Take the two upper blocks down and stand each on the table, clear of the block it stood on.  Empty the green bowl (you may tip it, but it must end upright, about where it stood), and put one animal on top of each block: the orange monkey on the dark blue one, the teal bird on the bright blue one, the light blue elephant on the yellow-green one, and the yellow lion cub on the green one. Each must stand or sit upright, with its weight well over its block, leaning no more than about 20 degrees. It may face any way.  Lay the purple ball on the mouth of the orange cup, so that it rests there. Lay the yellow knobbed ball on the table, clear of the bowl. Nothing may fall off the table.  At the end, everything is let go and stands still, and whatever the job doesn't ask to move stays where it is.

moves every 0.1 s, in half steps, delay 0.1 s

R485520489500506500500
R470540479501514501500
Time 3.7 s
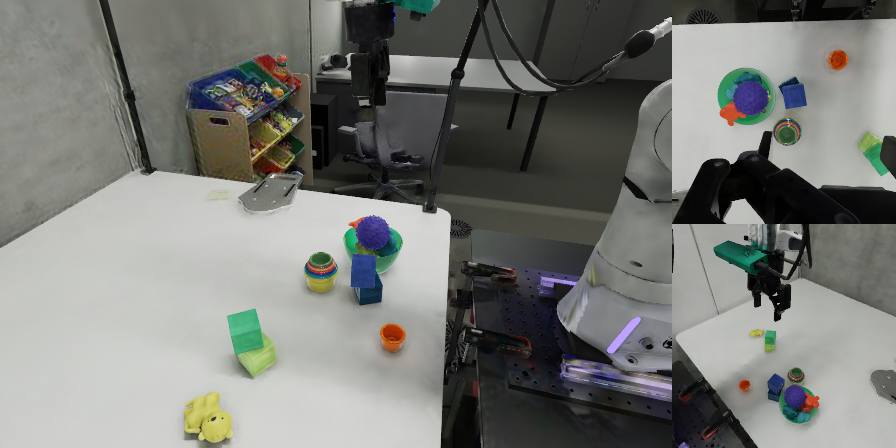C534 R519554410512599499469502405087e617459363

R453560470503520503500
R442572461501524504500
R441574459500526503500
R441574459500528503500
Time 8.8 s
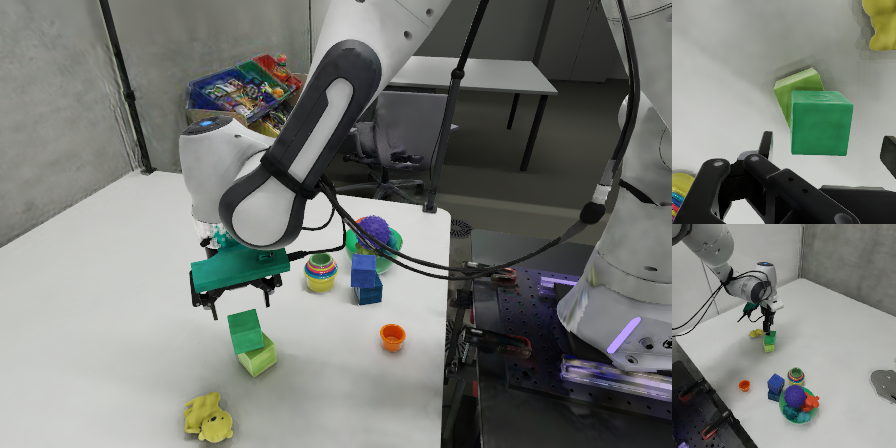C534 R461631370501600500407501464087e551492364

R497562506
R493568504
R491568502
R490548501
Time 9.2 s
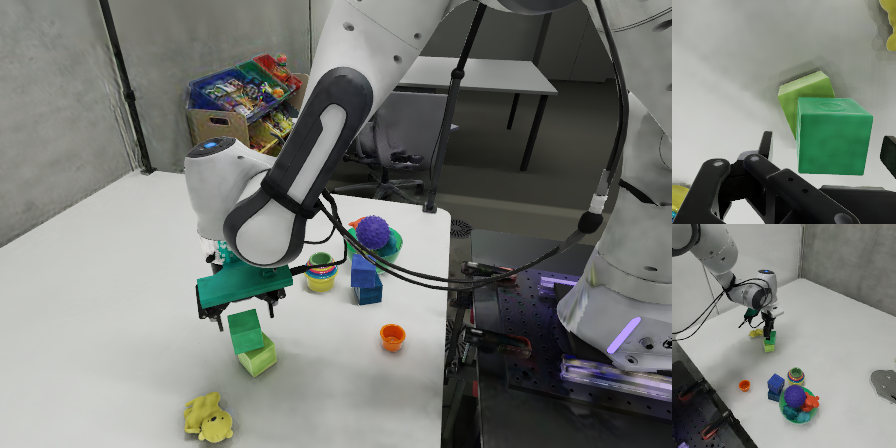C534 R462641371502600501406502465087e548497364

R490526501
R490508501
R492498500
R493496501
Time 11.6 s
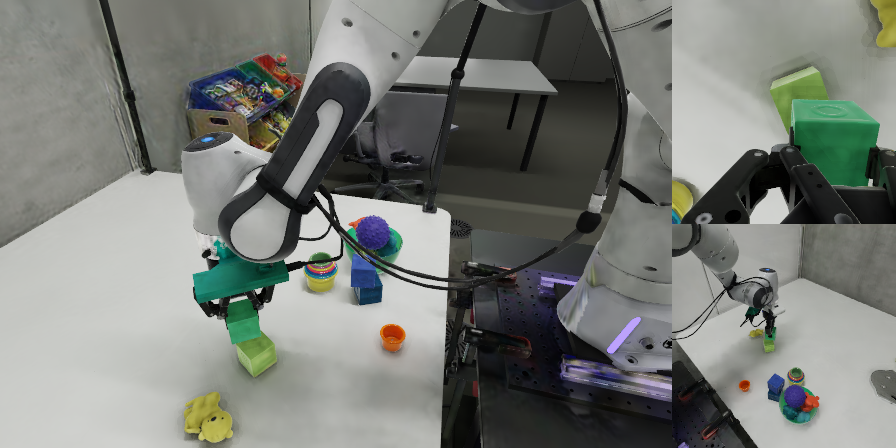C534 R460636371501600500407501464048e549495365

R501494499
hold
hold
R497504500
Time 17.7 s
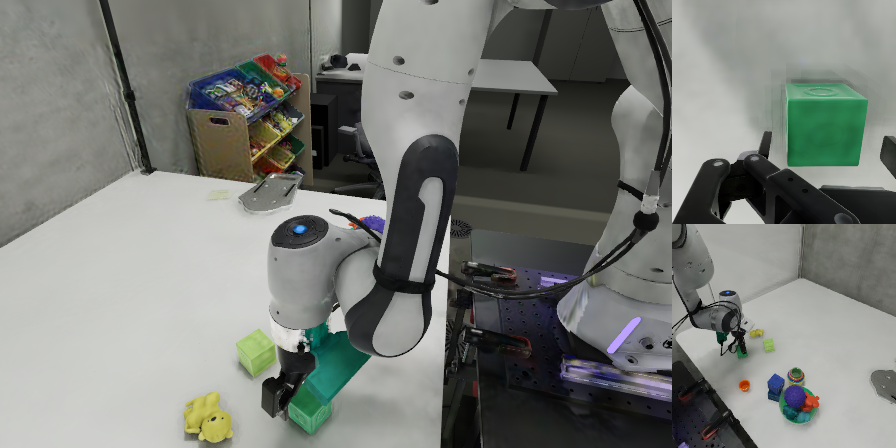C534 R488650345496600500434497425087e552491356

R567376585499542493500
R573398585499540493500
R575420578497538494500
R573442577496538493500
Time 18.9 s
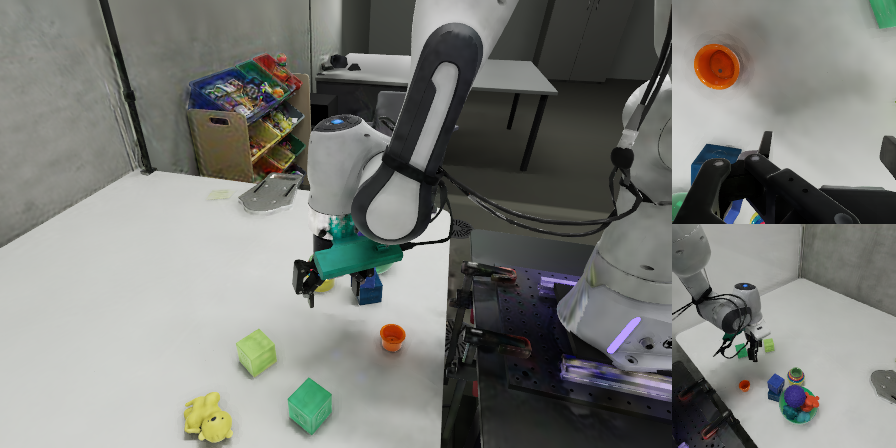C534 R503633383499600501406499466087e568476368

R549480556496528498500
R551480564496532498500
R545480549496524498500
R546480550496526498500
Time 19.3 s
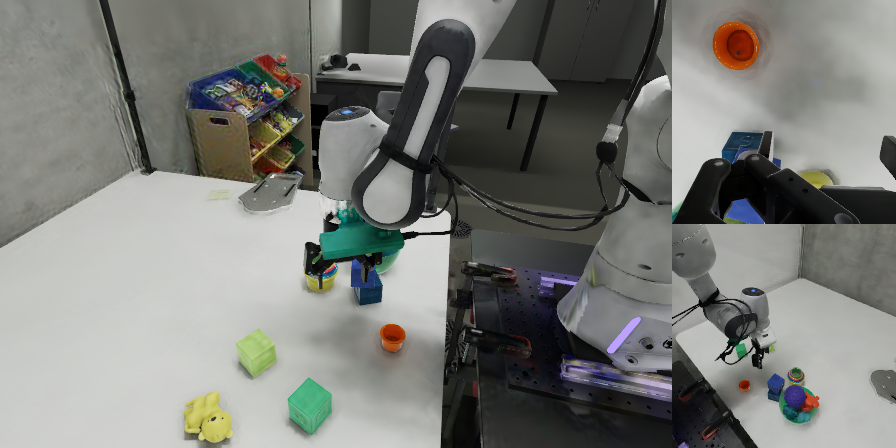C534 R507633396500600502402500481087e570475372

R546480553494528500500
R548480559494530500500
R543482544496524498500
R539482537496520498500
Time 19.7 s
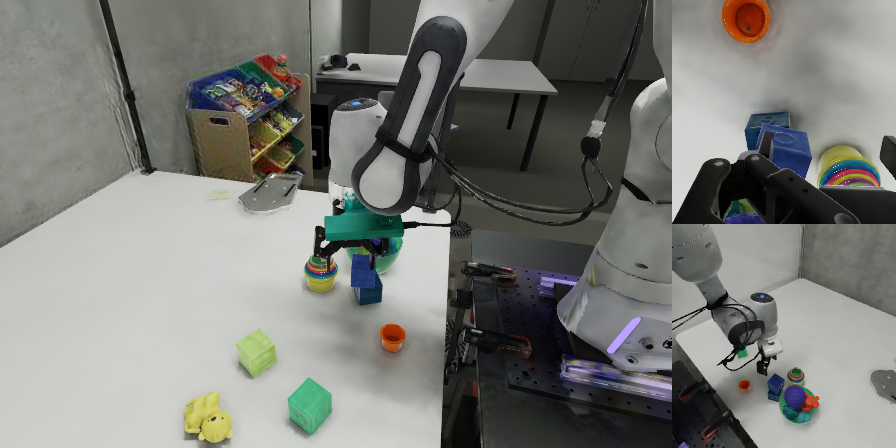C534 R511633406500600502400500493087e571475375

R536482527494518500500
R533482521494518500500
R530482518494516500500
R528482513494514500500
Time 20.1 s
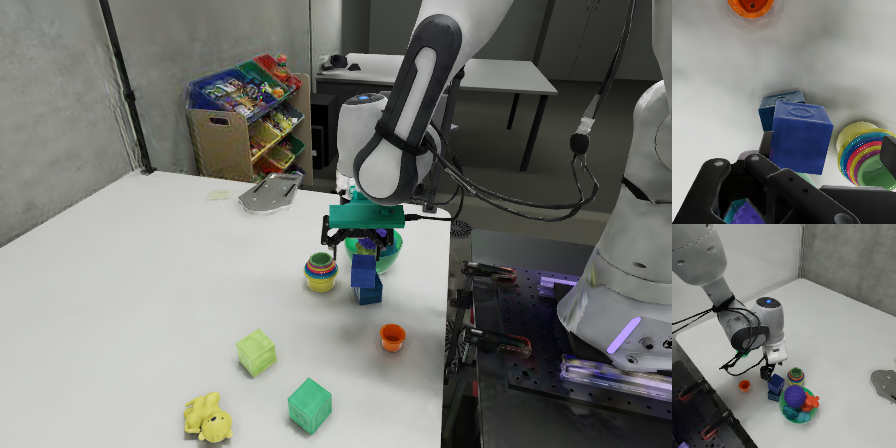C534 R514632412500600502400500501087e571475377

R524482505494512500500
R521482502494510500500
R520484501494510500500
R518484502494510500500
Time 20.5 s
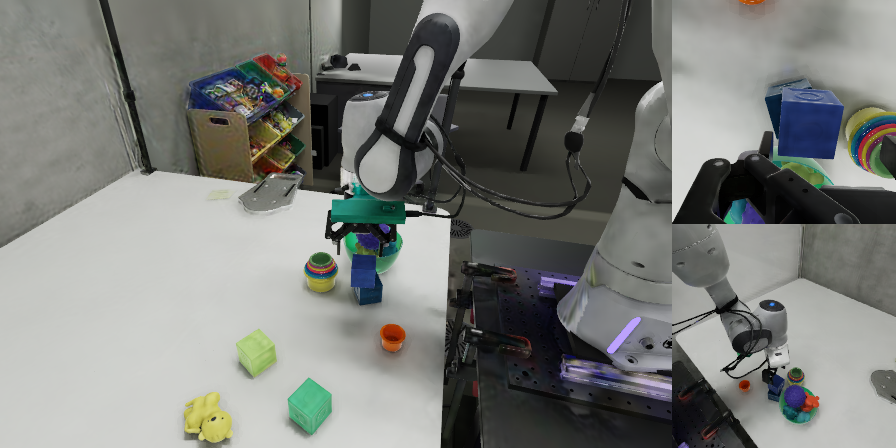C534 R516632416500600502400500506087e572475379

R518484502494510500500
R516484496496508498500
R513484491496504498500
R510484488494504500500
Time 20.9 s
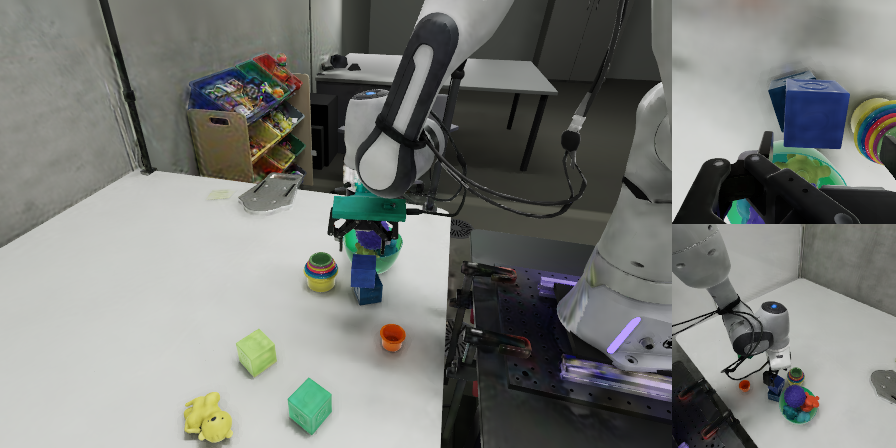C534 R517632418500600502400500508087e572475379

R509484483493502498500
R509484483493502498500
R509484483494502500500
R508484485
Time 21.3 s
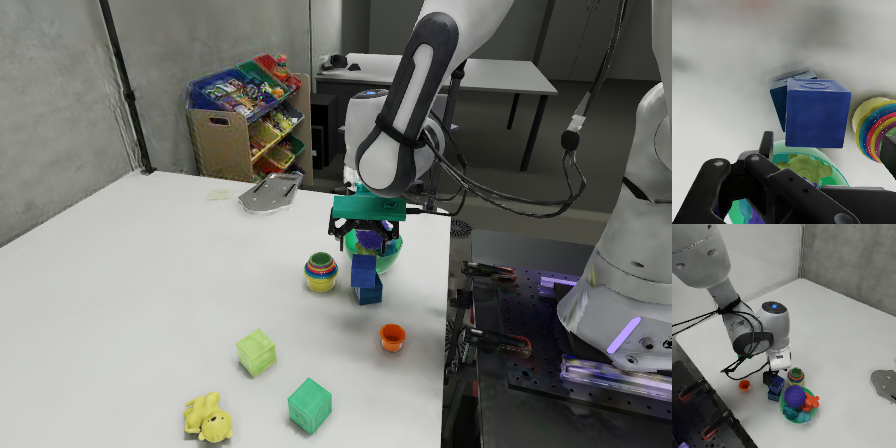C534 R517632417500600501400500510087e573474379

R508488488
R508492488
R507496490
R504500496
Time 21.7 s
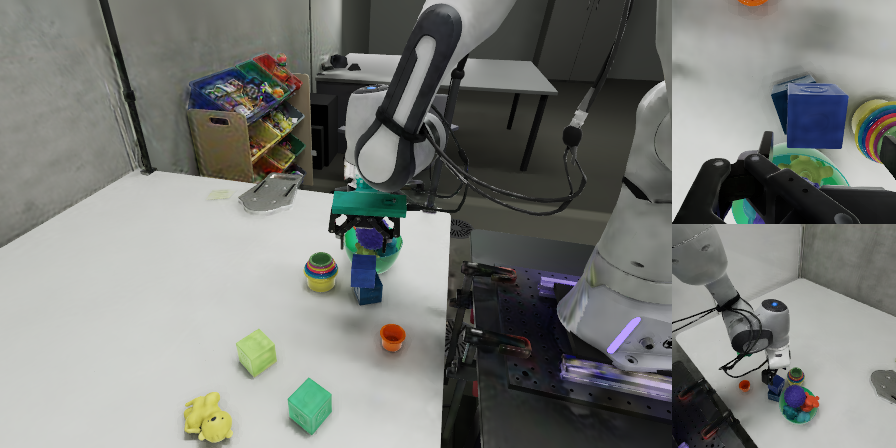C534 R517630416500600500401500510087e574473378

hold
hold
R500502503
R498502504
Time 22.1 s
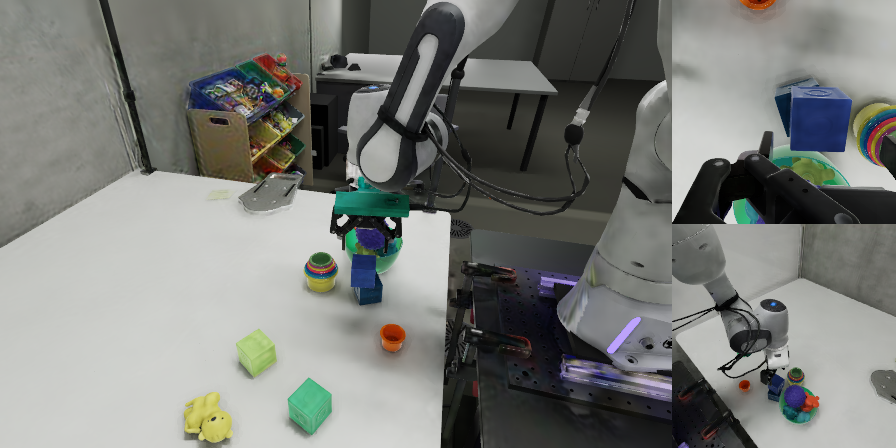C534 R518630415500600500400500509087e575473378

R498502504
R498502504
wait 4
R499520499
R502536496
R502554496
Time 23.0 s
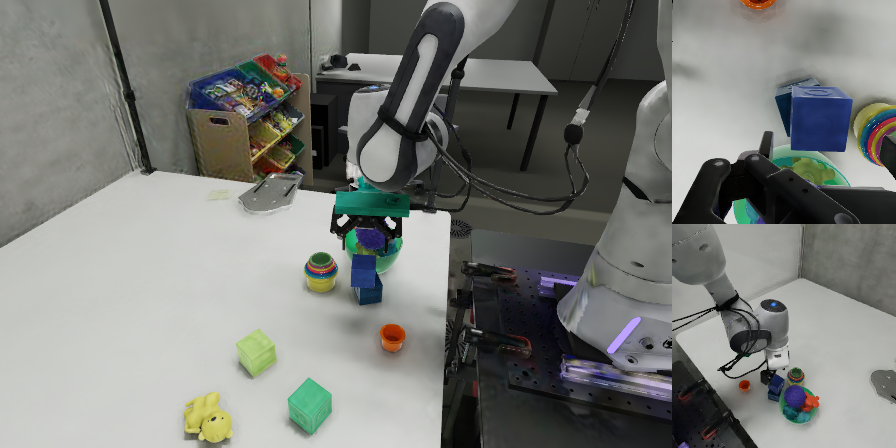C534 R518631415500600499400500509087e573474379

R504568499
R501576501
R498578504
R494560508
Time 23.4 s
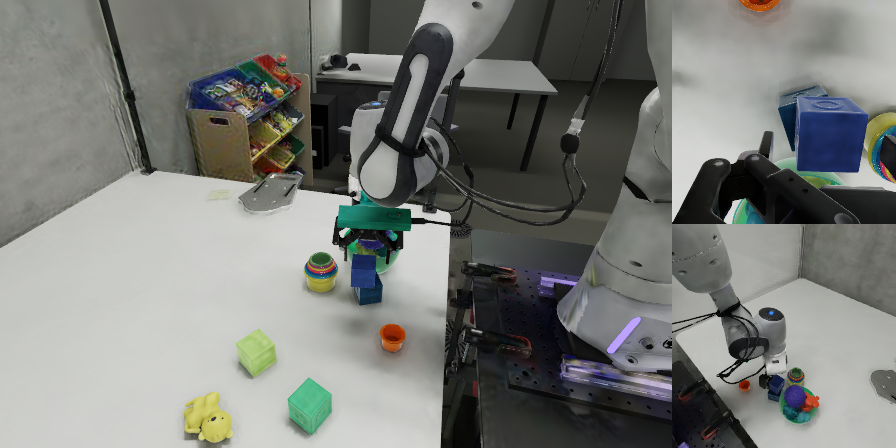C534 R520639414500600499400500509087e569478381

R490540509
R490524509
R488512508
R490510507
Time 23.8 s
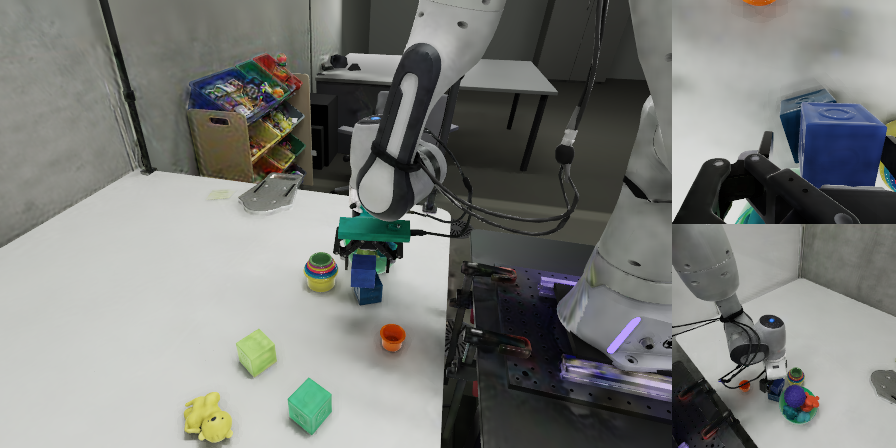C534 R519643414500600499400500509087e566481383

R491508505
R493510504
R496510504501500499460
R499508501501500499460
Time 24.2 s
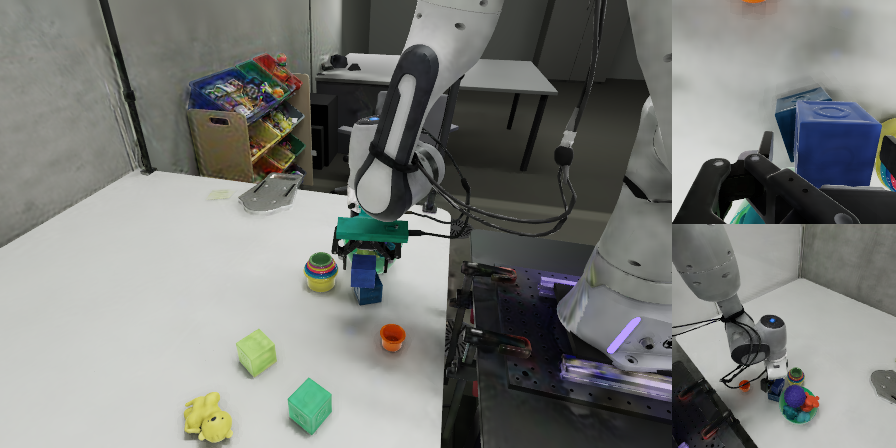C534 R518644415500600500400500509084e565481383

R499504501500500500460
R500502500500500500460
R500498500500500500460
R501498499500500500460
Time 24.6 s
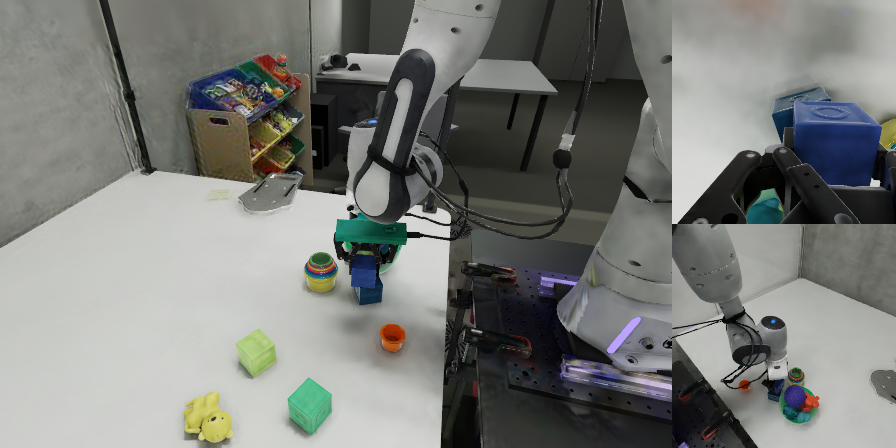C534 R518644415500600500400500509048e564482384

R500486500499500499460
R499476501499500499460
R499450501499500499460
R500426500
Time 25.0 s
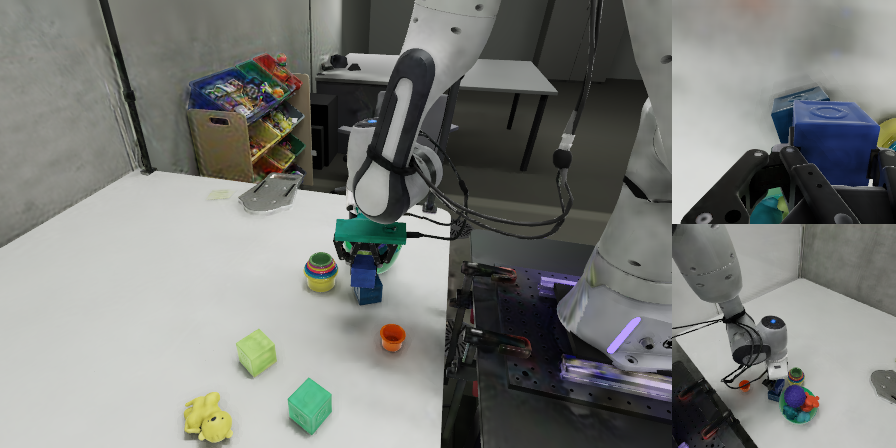C534 R518644415500600500400500509048e565481383

R503432497
R506446495
R513464491
R520478490
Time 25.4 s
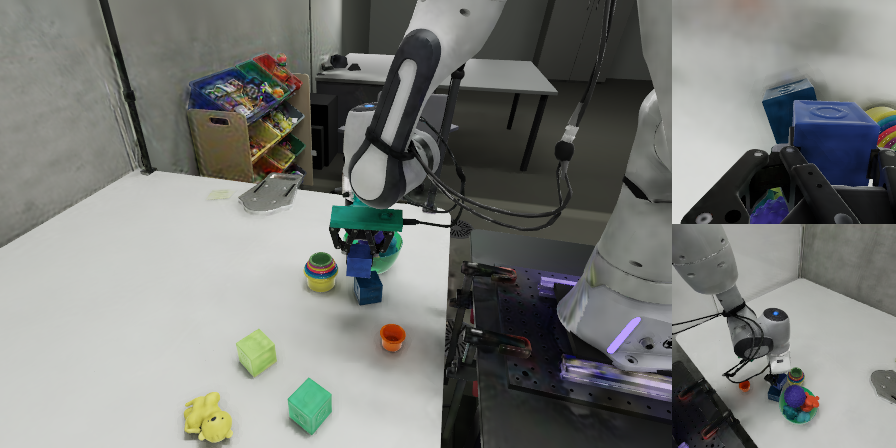C534 R515637416499600500400499509048e568478381

R520484490
R519484491
R514484492
R509486495
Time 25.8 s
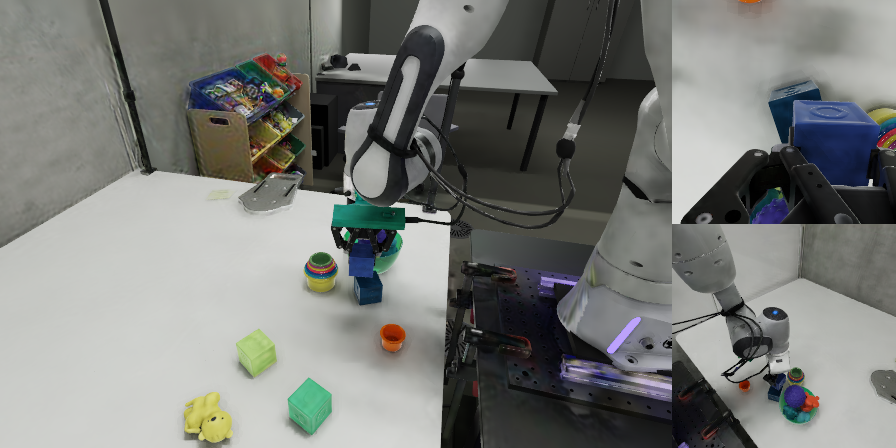C534 R517637416500600499400500508048e569477380

R504490496
R501496499
hold
hold
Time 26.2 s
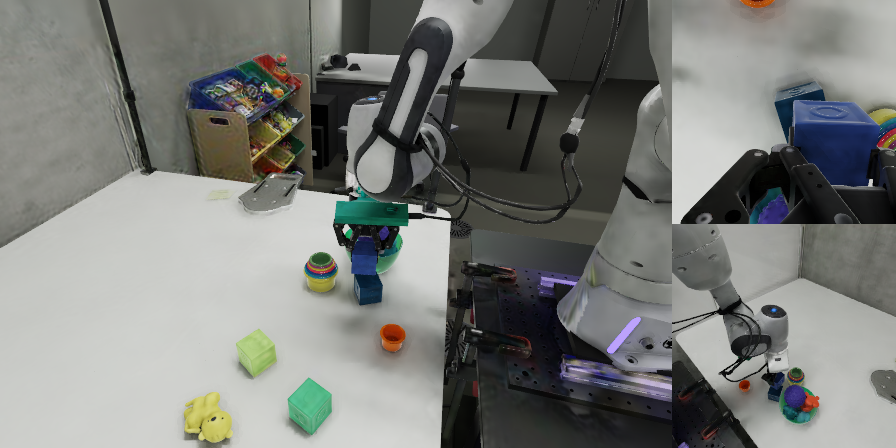C534 R518635415500600499400500509048e571476380

R499504501
R499504501
R499504501
R499504501
R499504501
R499504501
R499504501
R496474504
R493446507501498501490
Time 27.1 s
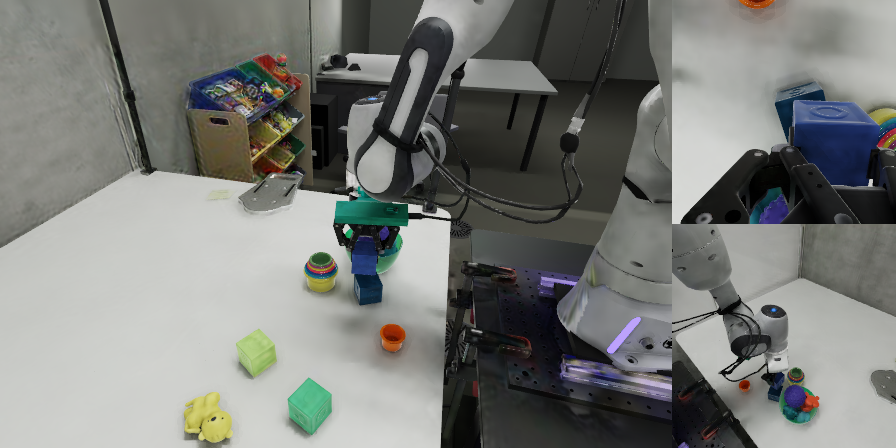C534 R518634415501600499400501509048e573475379

R487420515501494501490
R478404520501492501490
R466408537499488501490
R457420551499484501490
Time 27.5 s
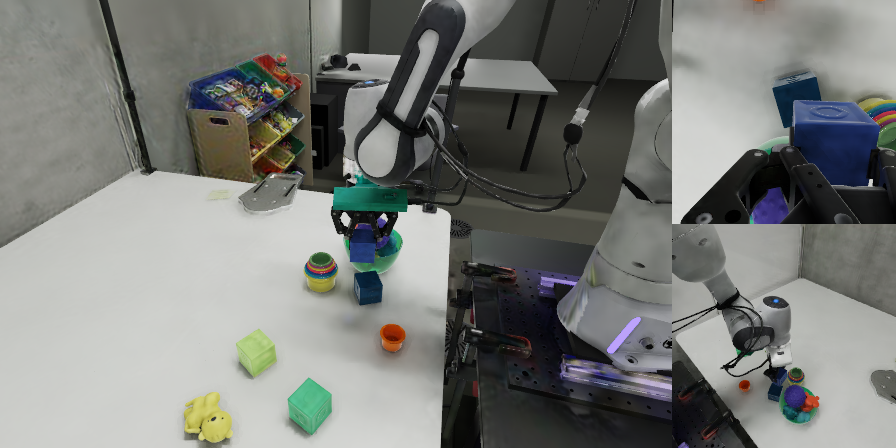C534 R516625418501600500400501506048e576472378

R460444548499486501490
R455466560500482500490
R452480569500480500490
R443488580500478500490
